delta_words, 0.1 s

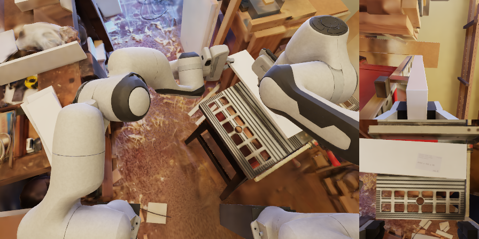R 288 586 318, 1 100 -1, 52 -1 -86, 77. L 229 778 586, 98 7 19, 5 -100 8, 15. Camera 852, 0 93 37, 100 0 0

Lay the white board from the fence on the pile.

R right 0 tipaway 0 open 1 L left 3 up 3 near 6 tipnear 1 cw 1 tipright 1 close 15
